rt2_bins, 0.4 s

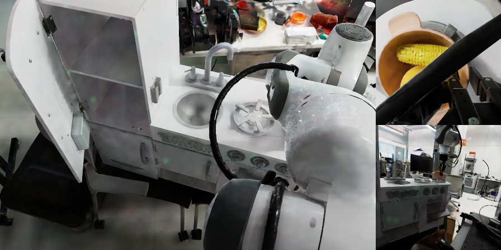R 669 -312 344, 6 -7 -100, -72 69 -9, 21. Camera 156 39 1047, 60 -1 -80, -2 -100 0

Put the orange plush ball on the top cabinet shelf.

0 128 128 135 128 128 128 195
